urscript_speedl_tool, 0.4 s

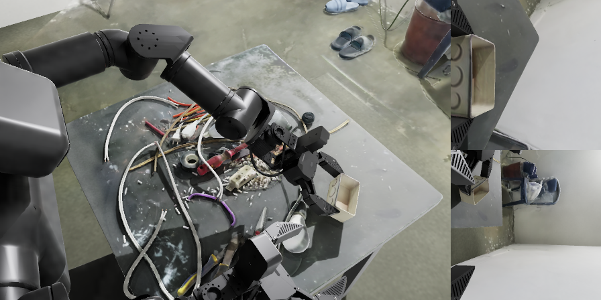R 188 665 303, 80 29 52, 54 2 -84, 108. L 300 842 524, 78 58 -26, -32 0 -95, 102. Camera 897, 1 78 63, 100 -1 0

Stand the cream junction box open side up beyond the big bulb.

speedl(in_tool([0.000, 0.000, 0.000, 0.00, 0.00, 0.00]), a=5) # right
rq_move(0) # right
speedl(in_tool([-0.028, 0.001, 0.020, 0.00, 0.00, 0.00]), a=5) # left
rq_move(19) # left
